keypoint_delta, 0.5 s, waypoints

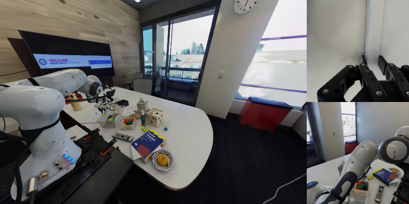R -681 643 982, -21 98 3, -98 -21 -7, 29. Camera 660, 0 44 90, 100 1 0

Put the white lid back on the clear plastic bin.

R498499497474494497532507501
